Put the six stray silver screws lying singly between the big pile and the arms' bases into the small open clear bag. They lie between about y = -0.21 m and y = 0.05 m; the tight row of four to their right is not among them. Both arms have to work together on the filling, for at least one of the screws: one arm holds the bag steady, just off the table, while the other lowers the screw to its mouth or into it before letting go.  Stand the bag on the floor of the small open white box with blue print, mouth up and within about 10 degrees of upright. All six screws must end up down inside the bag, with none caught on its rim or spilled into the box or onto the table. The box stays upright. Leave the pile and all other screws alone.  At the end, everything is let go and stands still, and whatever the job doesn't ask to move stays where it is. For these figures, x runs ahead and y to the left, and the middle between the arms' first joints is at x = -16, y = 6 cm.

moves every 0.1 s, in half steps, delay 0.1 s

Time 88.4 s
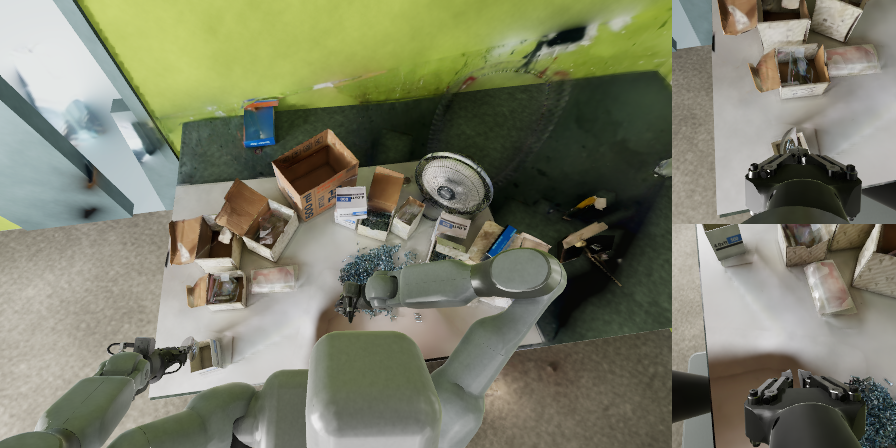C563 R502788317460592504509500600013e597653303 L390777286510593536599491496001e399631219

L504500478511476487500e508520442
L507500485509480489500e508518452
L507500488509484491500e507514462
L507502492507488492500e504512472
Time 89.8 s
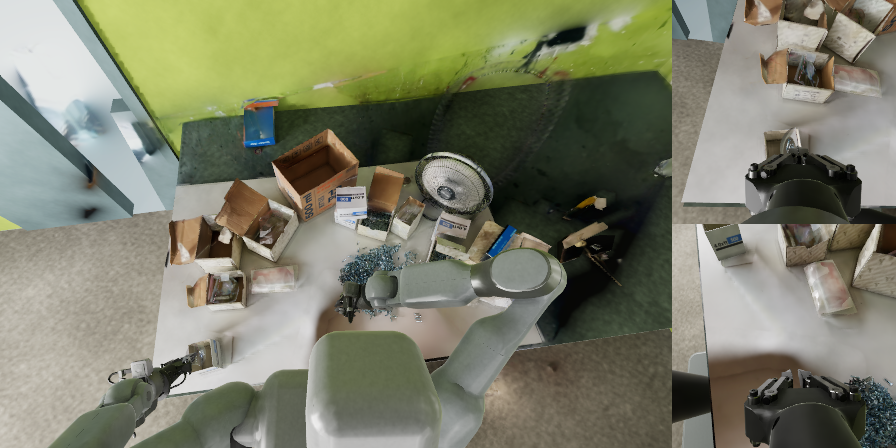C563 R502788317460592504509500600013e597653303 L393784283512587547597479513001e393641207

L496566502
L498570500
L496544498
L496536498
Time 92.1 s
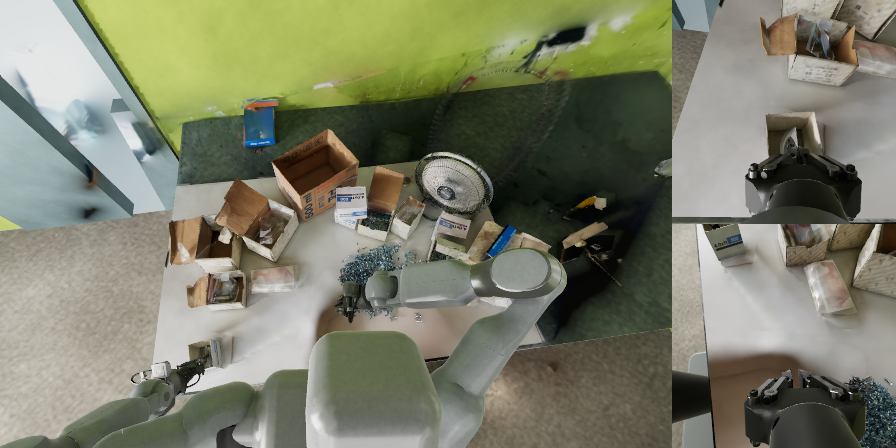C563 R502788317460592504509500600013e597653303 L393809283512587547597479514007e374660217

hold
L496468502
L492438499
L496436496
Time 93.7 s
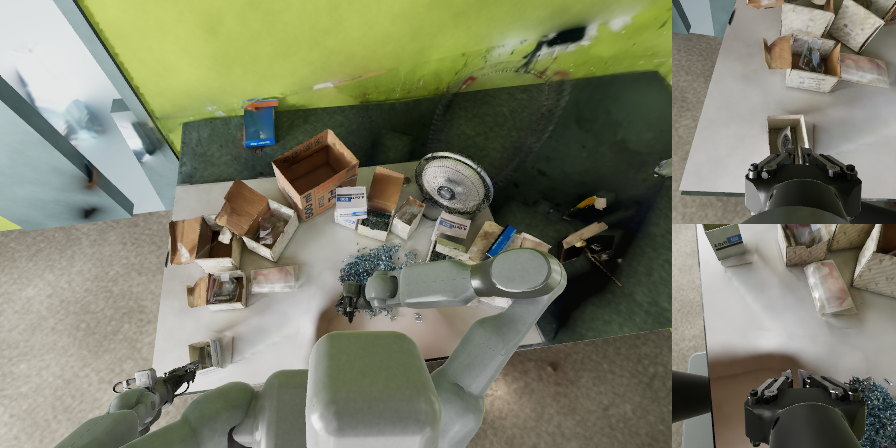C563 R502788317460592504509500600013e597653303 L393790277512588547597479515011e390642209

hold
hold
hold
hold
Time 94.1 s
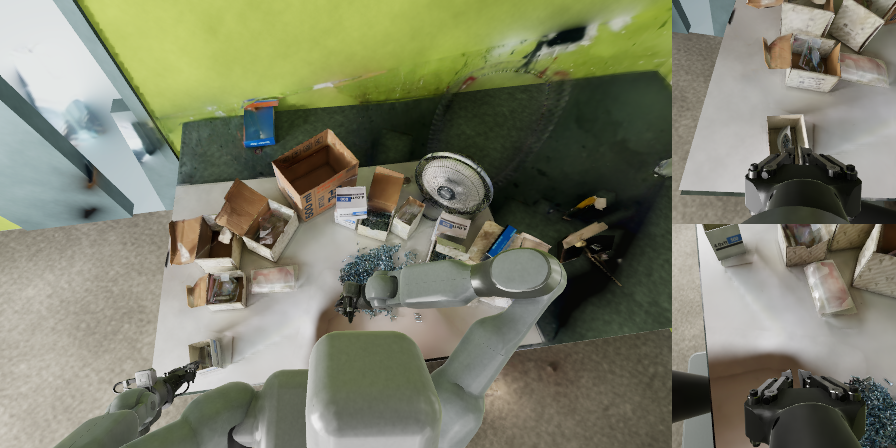C563 R502788317460592504509500600013e597653303 L393791277512588547597479515011e390642209

hold
hold
hold
hold
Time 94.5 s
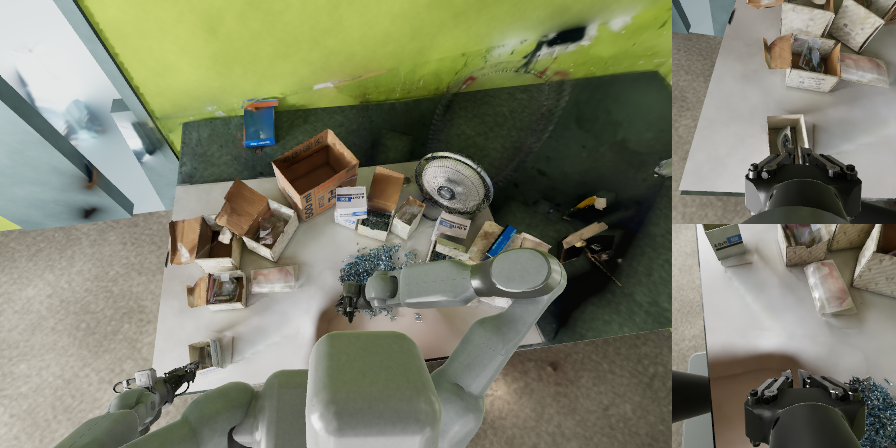C563 R502788317460592504509500600013e597653303 L393791277512588547597479515011e390642209

done
